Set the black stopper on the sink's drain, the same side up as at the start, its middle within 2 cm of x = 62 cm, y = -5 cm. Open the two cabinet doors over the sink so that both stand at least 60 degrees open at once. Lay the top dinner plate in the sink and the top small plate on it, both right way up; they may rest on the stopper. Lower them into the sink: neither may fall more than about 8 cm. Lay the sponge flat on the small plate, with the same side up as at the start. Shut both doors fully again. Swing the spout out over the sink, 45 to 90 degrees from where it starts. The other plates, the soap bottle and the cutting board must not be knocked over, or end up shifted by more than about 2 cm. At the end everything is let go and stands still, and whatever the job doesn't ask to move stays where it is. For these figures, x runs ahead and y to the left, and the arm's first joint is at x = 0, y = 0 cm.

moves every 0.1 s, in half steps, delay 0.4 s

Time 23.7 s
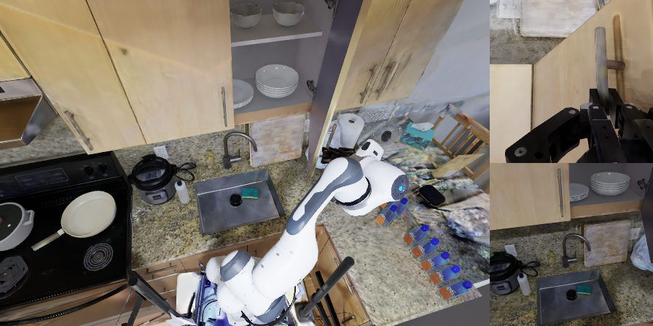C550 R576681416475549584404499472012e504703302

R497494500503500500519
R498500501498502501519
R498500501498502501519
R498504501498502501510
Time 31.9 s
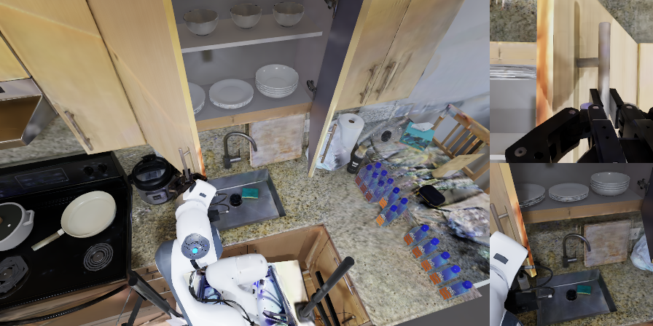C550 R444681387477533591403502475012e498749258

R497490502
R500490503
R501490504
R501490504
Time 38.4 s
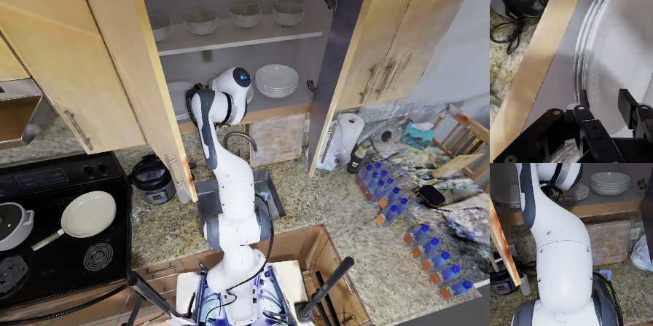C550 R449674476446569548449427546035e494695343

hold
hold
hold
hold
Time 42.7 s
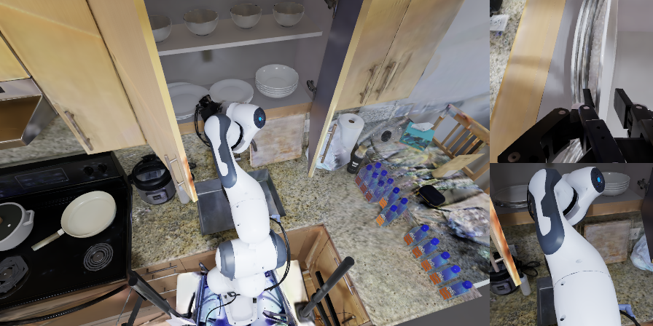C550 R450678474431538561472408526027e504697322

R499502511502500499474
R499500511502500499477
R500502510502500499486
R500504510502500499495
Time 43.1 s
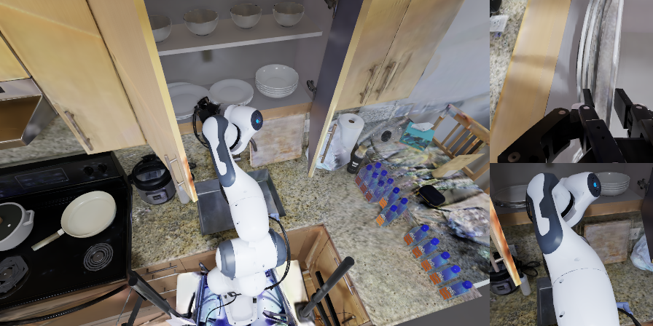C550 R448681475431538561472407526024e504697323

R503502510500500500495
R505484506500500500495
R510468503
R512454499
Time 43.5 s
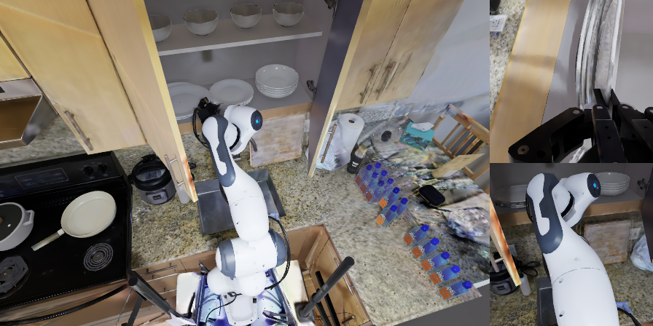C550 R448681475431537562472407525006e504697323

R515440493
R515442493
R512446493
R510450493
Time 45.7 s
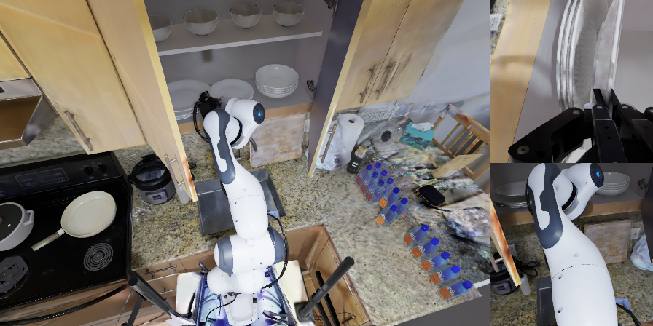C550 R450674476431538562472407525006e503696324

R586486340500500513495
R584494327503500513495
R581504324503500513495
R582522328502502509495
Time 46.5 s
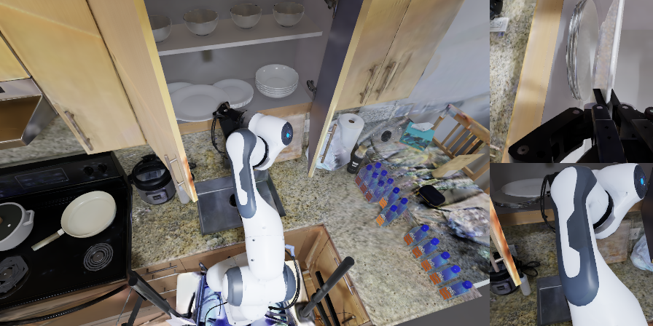C550 R476666440432532566478405524006e510708295

R578636427506504472495
R572658460509502465495
R567670482508502461495
R556678505508500461495
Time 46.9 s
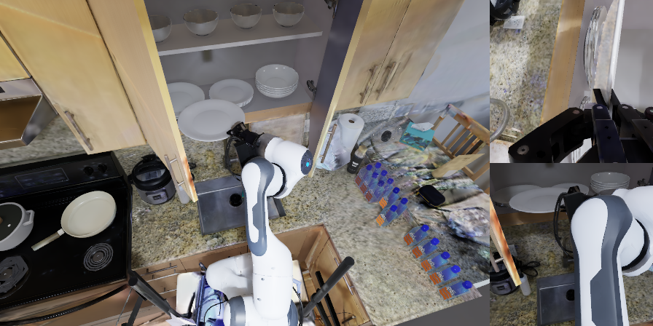C550 R488673423436535569475406524006e510718281

R547678522508500461495
R539674541509498465495
R530672552508498468495
R522668564506498472495
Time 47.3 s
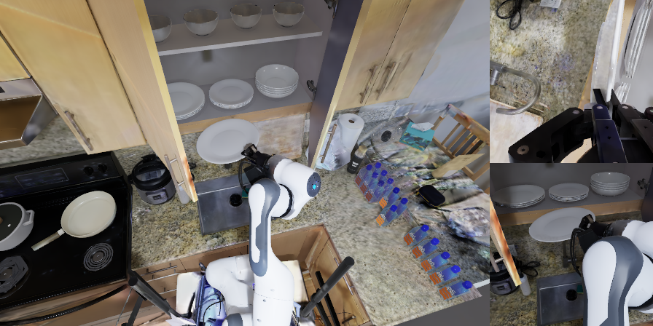C550 R501695418447546571458413525006e507727272

R515666572506498475495
R509662581504496479495
R505662589504496482495
R499658597502494486495
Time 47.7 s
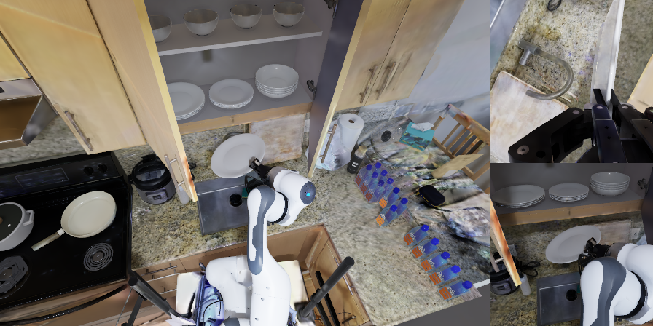C550 R508720424457554572444421526006e505728270

R491654603500492490495
R482650607500488493495
R474648611498488497495e582422633
R470646612496486498495e585426654
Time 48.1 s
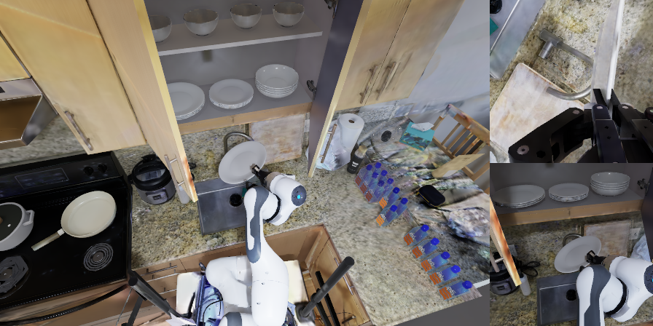C550 R511743436463558573438426527006e507724275

R470646612494484499495
R469646610493482500495
R466642610492480503495
R462642605491474505495
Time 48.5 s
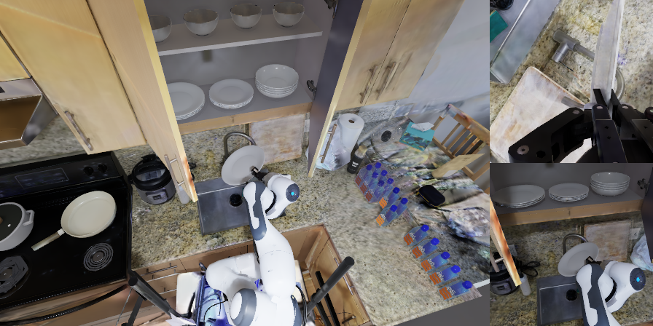C550 R511765451462560570436428527006e517714291

R458642600489470506495
R453646587489460509495
R448648573489454511495
R439654539485438517495
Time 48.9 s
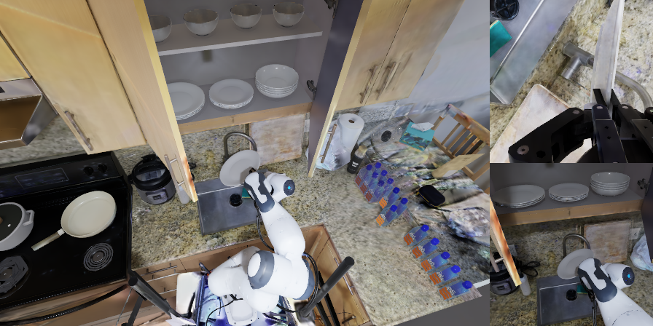C550 R507788466456563563436428527006e529708316

R433656511483426521495
R430658475481416522495
R429660451481412525495
R429662434482416526495
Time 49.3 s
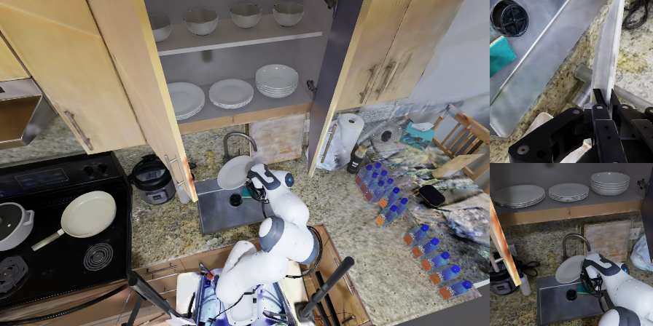C550 R504811477444567549434428522006e538711343

R433664426485420527495
R438666429487432525495
R442666434490440523495
R447652447493454520495
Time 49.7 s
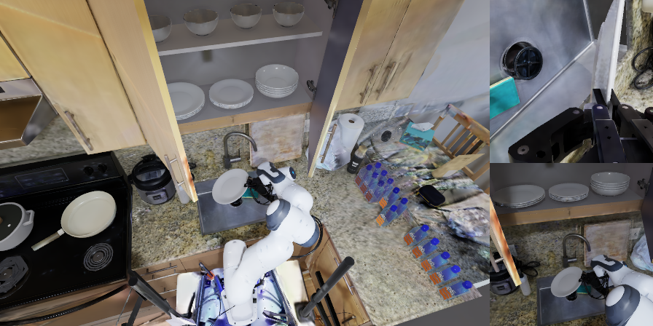C550 R500834472428568515432427505006e546724362

R449638456495464519495
R453608465495474516495
R455584471497480515495
R458546475497484512495
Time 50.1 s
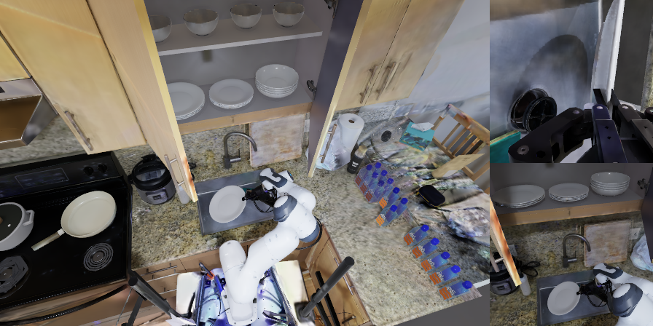C550 R497859464424565491436424492006e552742375

R459518473497484512495
R460500470499484511495
R460494468497484510495
R458494465497484510495
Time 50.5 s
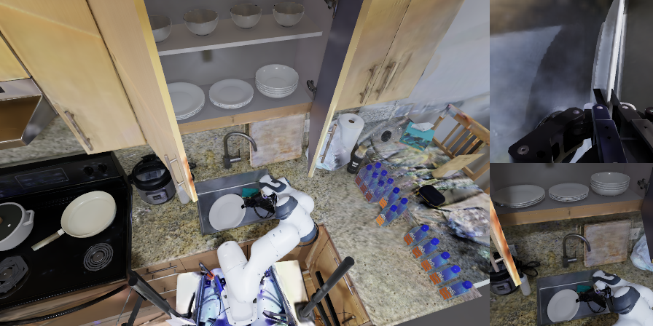C550 R496875463423563487438422489006e554754381

R455496464497484510495
R458498469498486507495
R470500478499492506495
R485500484
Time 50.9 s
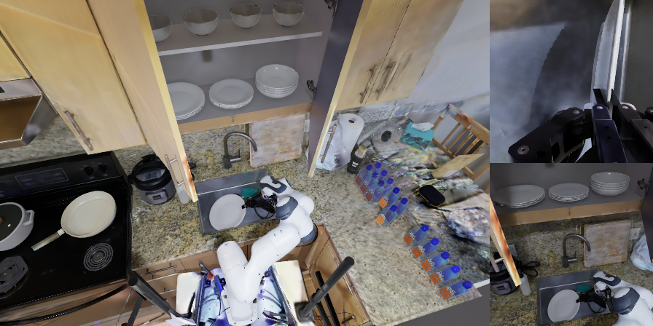C550 R496876464422562486439421489006e554757382

R498498491
R505496496
R506496498
R506496498
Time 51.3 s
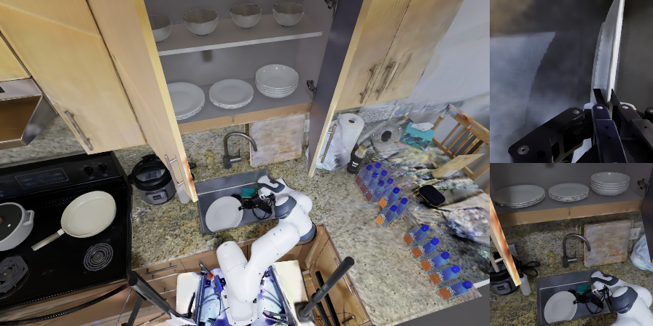C550 R490876460422559481443419486006e554757383

R503496498
R499496498
R497496500
R496496501
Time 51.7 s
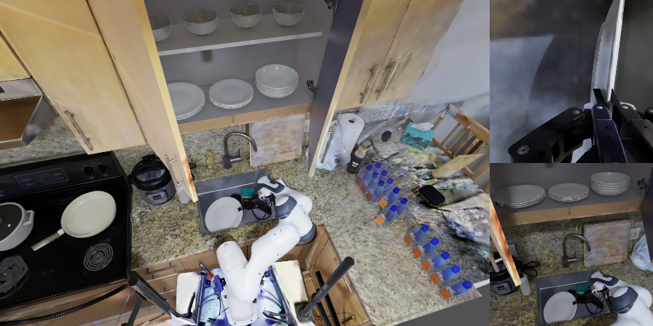C550 R491876460421559481443419486006e554758383

R497496502
R498496501
hold
hold
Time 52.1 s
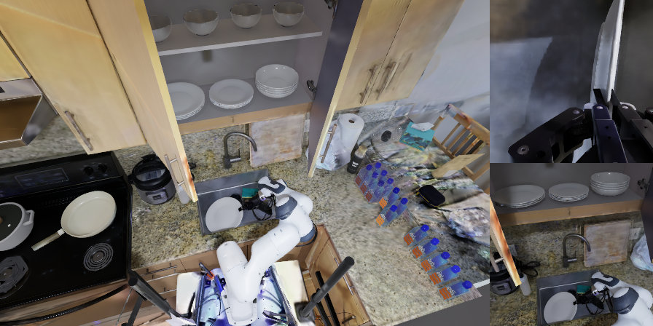C550 R491876459421559481443419486006e554758382

hold
R495506496
R488510491
R482516486
R479522486
R480524487
R484526489
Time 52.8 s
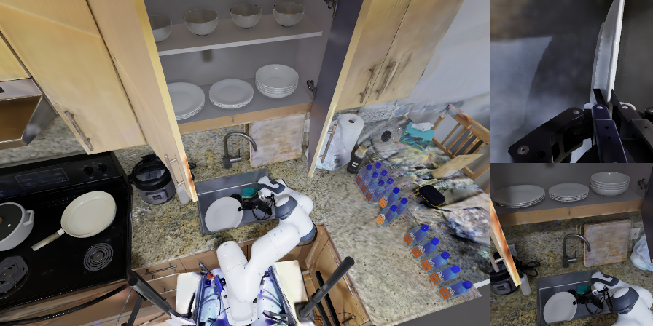C550 R490875459421558481444419486006e554758382

R491524495500502497518
R498520497500502497518
R506538505502502493517
R516556511505502486508
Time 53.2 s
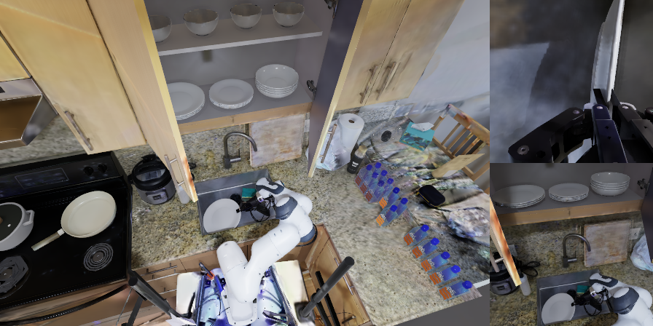C550 R487877457421558480444418486006e554758382

R523578513505502481500
R527596515506502475500
R527594515505500476500
R528582516506500478500
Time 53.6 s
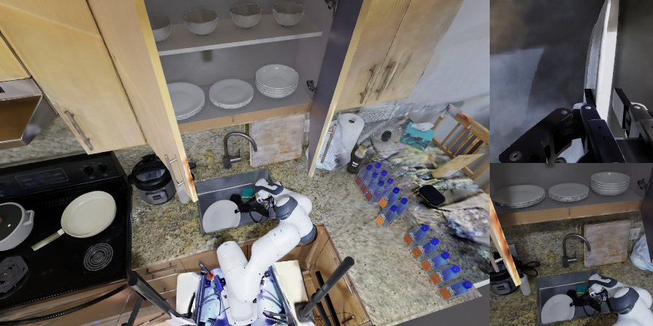C550 R487877456421558480444419486024e554758382

R540552522504500479500
R554528527504500479500
R561490526504500479500
R564460524503500478500
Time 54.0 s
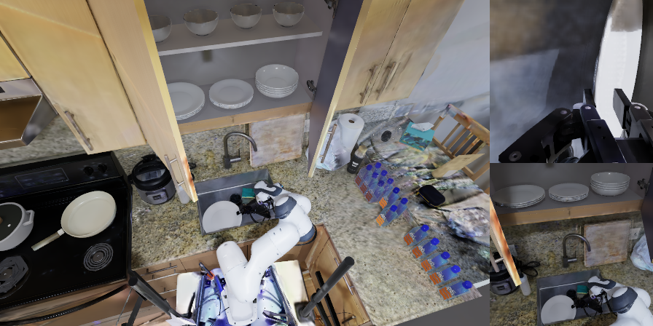C550 R490885457426565482437424484024e554758383

R559426515501500479500
R552406505500502480500
R537376492501512484500
R525356483501522492500
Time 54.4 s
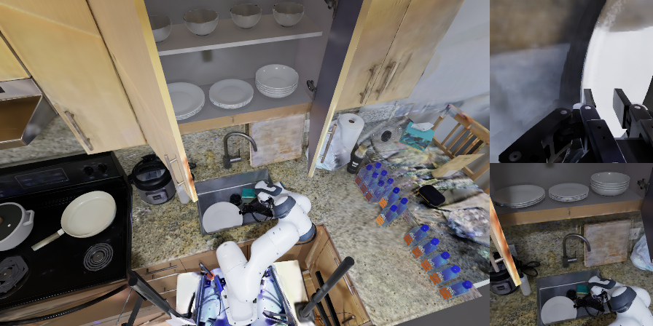C550 R495883460428568485434427483024e553756382

R509334473504536499500e499376374
R503322468507548502500e491372348
R496320465510558503500
R492324466510564503500
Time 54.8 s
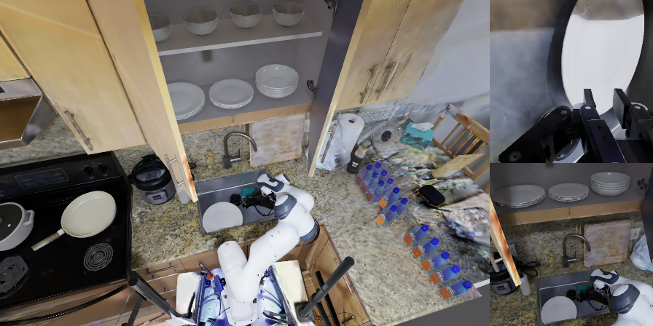C550 R499864463430570489431429484024e553743374

R490330470506564501505
R489336476503562500505
R493336488502558499505e427430349
R496330501502556499500
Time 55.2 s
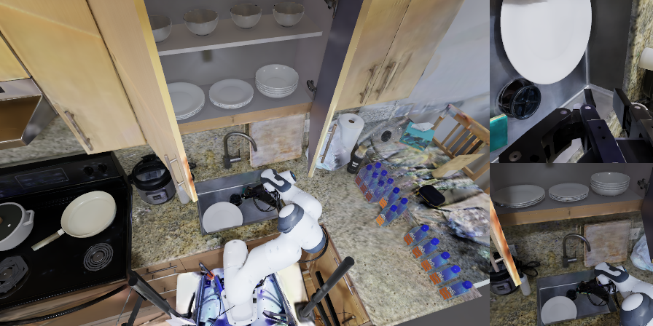C550 R497830461424564511436424496024e552727352

R501320514500552500500
R505308524502550503500
R509296531504548505500
R508284534505544506500
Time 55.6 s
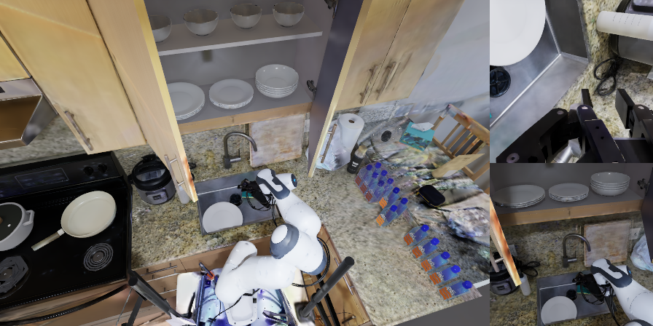C550 R492802456428561532439422512029e542714328

R511274537505542509500
R515264539505540509500
R518260539502538509500
R520258540500536507500
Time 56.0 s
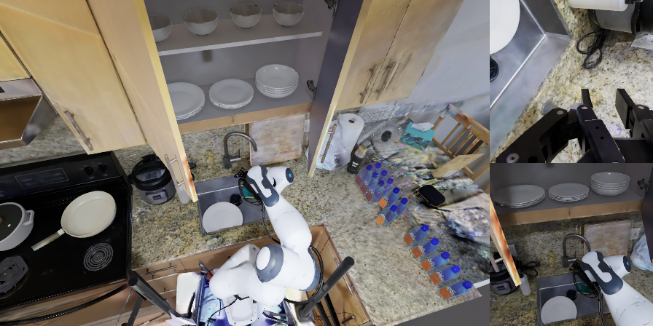C550 R489776457436563544442423526029e531709313

R525258542499536506500
R530260545497536502500
R536262553494540499505
R539262561493542498505
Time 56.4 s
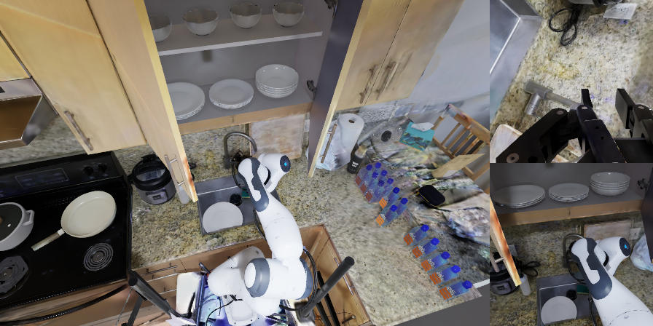C550 R486741461443561555452421538029e522706307

R548264572492550496500
R553264583492558496500e411450611
R559290596491562495500e410454629
R559316606492562493500
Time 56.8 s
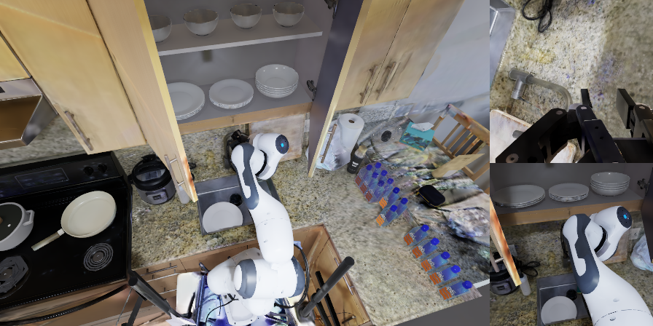C550 R486715465450562560459422547035e515703309

R549358603497548492500
R540388595501536494500
R534412564505524494500
R534422534508516494500
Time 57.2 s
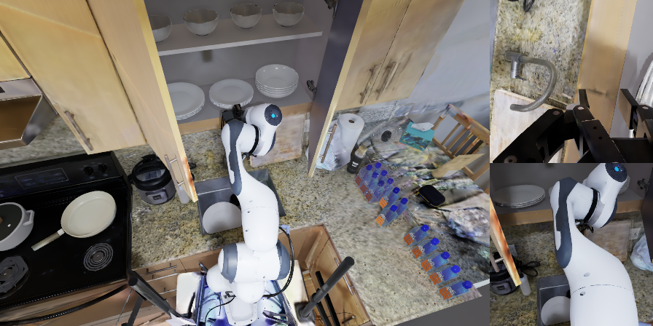C550 R489690474466568565472427562035e504697321

R535426509510512497500
R534426494512510499500
R533428490512510499500
R531432488512508499500
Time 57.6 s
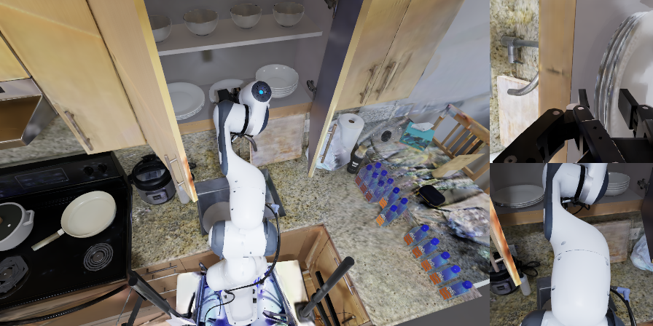C550 R489685487475571565477430568035e498695335

R524442489509506498500
R514462492507504500500
R505482496
hold
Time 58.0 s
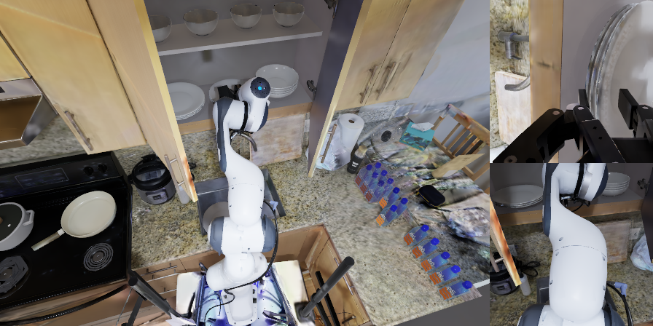C550 R492680487477570568479429567035e497695338

R496504501
R496504501
R496504501
R498504501
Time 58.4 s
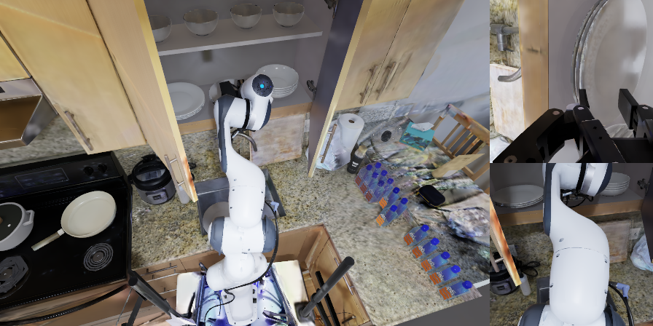C550 R494675486479568570480427565035e497695338

hold
hold
hold
hold
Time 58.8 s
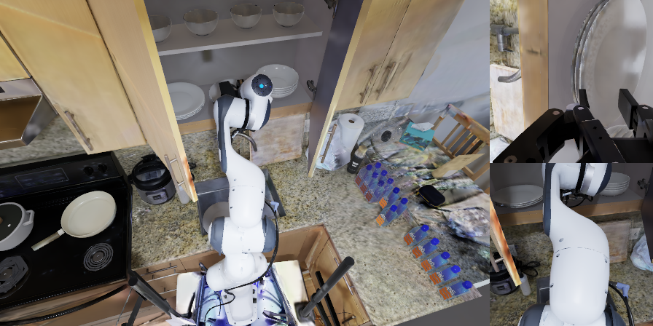C550 R494675486479568570480427565035e498695338

hold
hold
hold
hold
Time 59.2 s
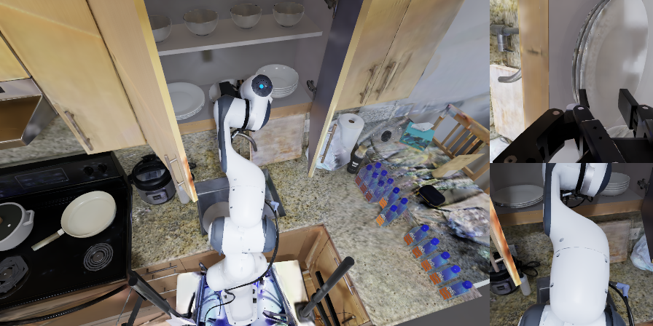C550 R494676486479568570480427565035e498695337

hold
hold
hold
R495516506504500502500
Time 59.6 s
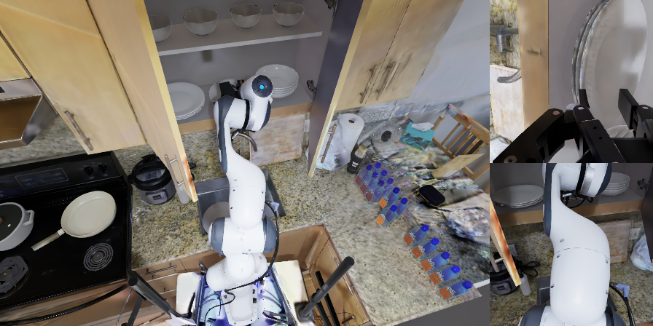C550 R494676486479568570480427565035e498695337

R491532512510500503500
R487548515512500503500
R484556515512498503500
R485548509510498503500
R488536507506496501500
R493520500
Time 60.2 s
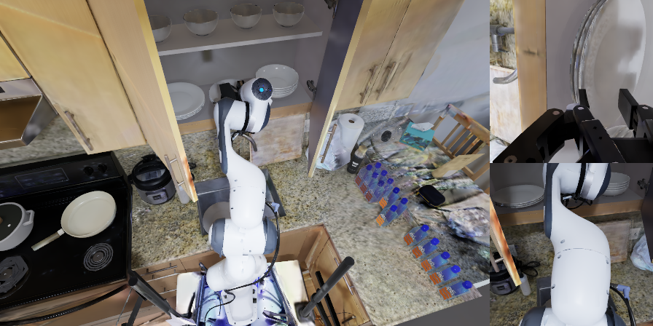C550 R493678489478565573482424562035e498695335

R496506498
R498500497502496499466
R499496496502498499466
R498496497502498499468
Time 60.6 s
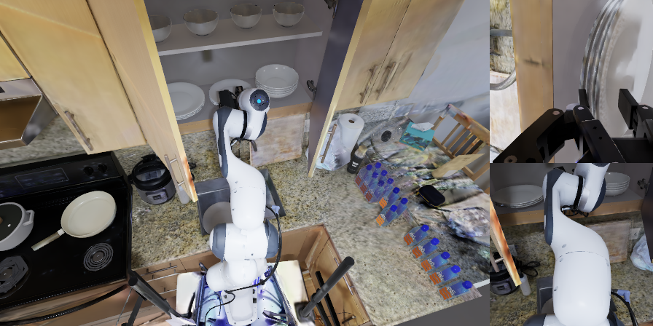C550 R491685491478562575483422560035e499695332

R499498498502498499477
R499498498502498499486
R500500500500498500493
R500500500500498500493
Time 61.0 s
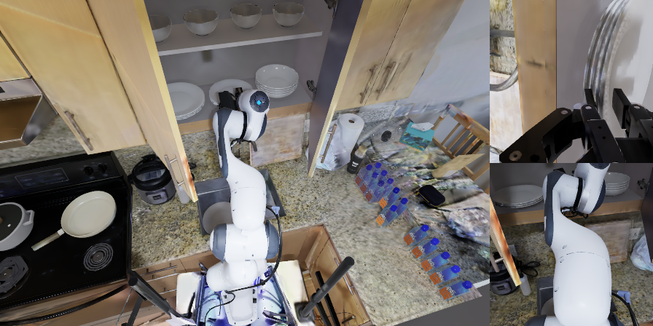C550 R491685491478562575482422559014e499695332

R500500500500500500493
R502486496511500504493
R504472492522500509493
R507462477531500511493
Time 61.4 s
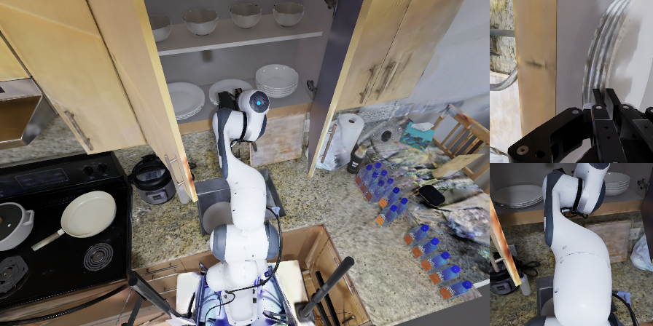C550 R491685491477562575481421559007e499695331

R512462460533500513494
R513476447529500511495
R513486442525498509495
R507494454518498507496
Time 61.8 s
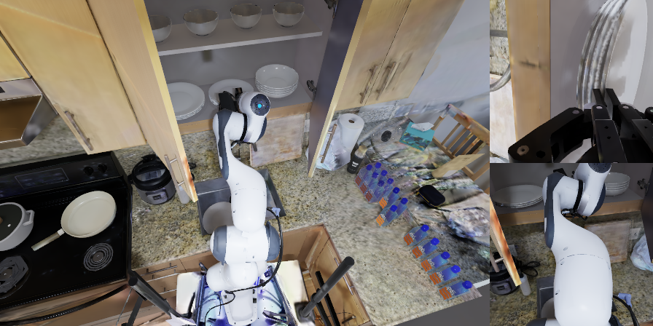C550 R491682491476555580483416552006e500696328

R500492470511498504496
R495488484508498504522
R494486495505500504522
R493490500507500502521
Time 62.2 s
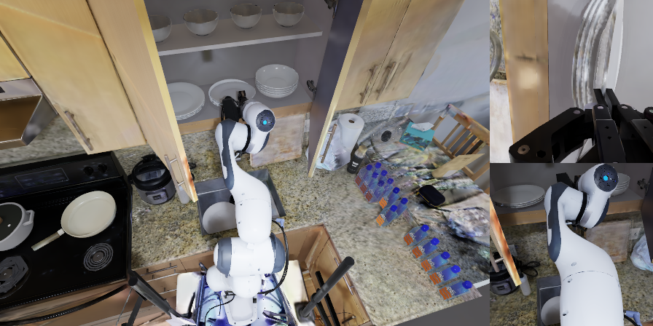C550 R494680485474544586487410542005e503697320

R494498502507500502511
R494504502
R496506501
R495512509
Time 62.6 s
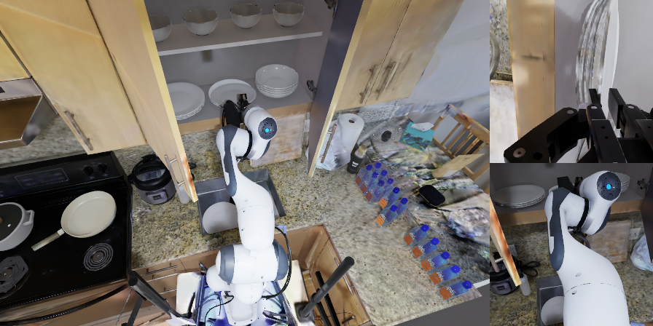C550 R494679482474541587488409539023e505698316

R492518516
R490522523502498503500
R491524527
R495518524
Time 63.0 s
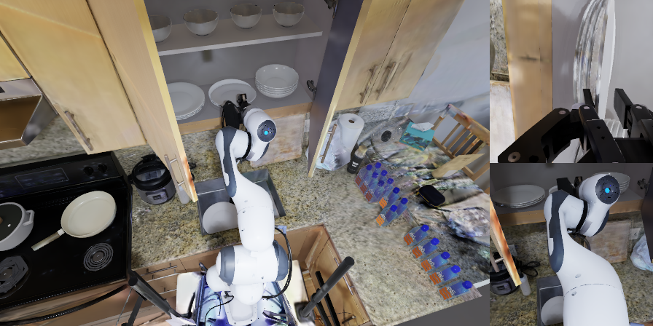C550 R494680483474539588488408537026e505698316

R500510520
R501504514500500500475
R501500512500500500475
R501500512500500500477
